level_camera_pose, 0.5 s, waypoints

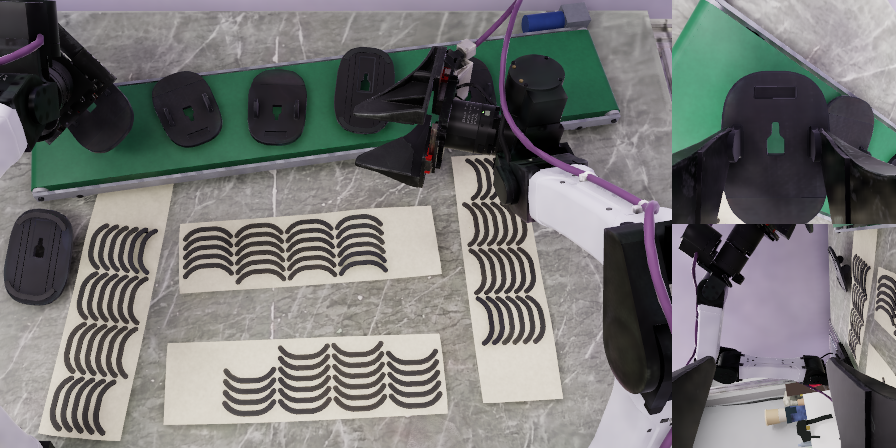R 52 672 402, -96 10 24, 6 99 -16, 85. L -316 737 491, -24 73 65, 72 -32 62, 64. Camera 863, 2 92 39, 100 -2 0
R513668351404510524506599484085 L421684373476573565572468562064

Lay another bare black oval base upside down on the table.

R513668351404510524506599484086 L442672369510557581552427545050
